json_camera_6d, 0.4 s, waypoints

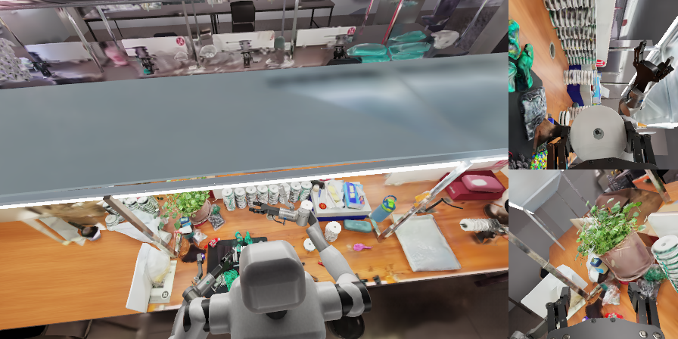R -7 189 1096, -97 -19 17, 21 -24 95, 71. L -106 434 1081, 66 -55 51, -4 -71 -71, 67. Camera 1267, -3 -63 -77
{"right": {"position": [-0.007, 0.189, 1.096], "rotation": [0.138, -0.953, -0.268, 0.215, -0.235, 0.948], "gripper": 0.071}, "left": {"position": [-0.106, 0.434, 1.081], "rotation": [-0.750, -0.449, 0.485, -0.036, -0.706, -0.708], "gripper": 0.067}}

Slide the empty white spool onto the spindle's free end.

{"right": {"position": [-0.007, 0.189, 1.096], "rotation": [0.140, -0.953, -0.268, 0.215, -0.235, 0.948], "gripper": 0.072}, "left": {"position": [-0.088, 0.431, 1.082], "rotation": [-0.752, -0.448, 0.484, -0.036, -0.705, -0.709], "gripper": 0.055}}
